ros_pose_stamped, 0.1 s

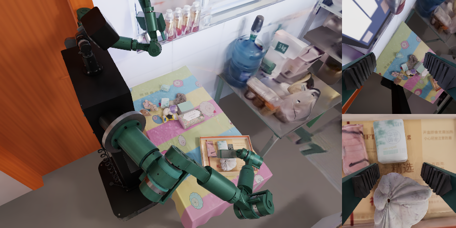R 480 -302 39, 21 36 -91, 88 -47 2, 71. L 397 434 397, 28 -1 -96, 60 -78 18, 80. Camera -75 -649 1230, 27 52 -81, 89 -46 0
right_pose: {position: {x: 0.4797, y: -0.3016, z: 0.0389}, orientation: {x: -0.836, y: -0.504, z: -0.189, w: 0.104}}
right_gripper: {position: 0.0707}
left_pose: {position: {x: 0.3972, y: 0.4342, z: 0.3972}, orientation: {x: 0.934, y: 0.327, z: 0.133, w: 0.051}}
left_gripper: {position: 0.0800}

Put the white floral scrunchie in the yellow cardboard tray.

right_pose: {position: {x: 0.4797, y: -0.3017, z: 0.0367}, orientation: {x: -0.837, y: -0.503, z: -0.189, w: 0.102}}
right_gripper: {position: 0.0683}
left_pose: {position: {x: 0.3971, y: 0.4364, z: 0.3972}, orientation: {x: 0.934, y: 0.327, z: 0.134, w: 0.051}}
